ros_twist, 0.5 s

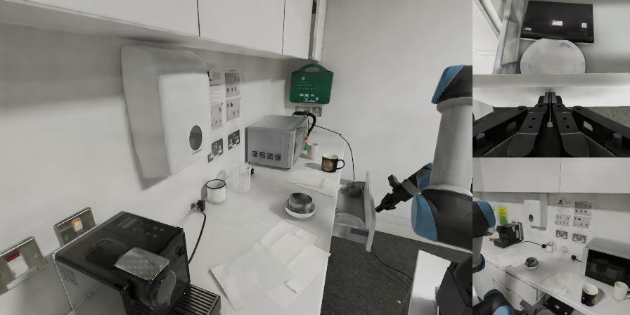R 211 -468 -69, 57 0 -82, 0 -100 0, 1. Camera 412 699 576, 41 -84 -35, -90 -44 -2

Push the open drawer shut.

twist: {linear: {x: 0.045, y: 0.000, z: 0.000}, angular: {x: 0.00, y: -0.08, z: 0.00}}
gripper: {position: 0.000}
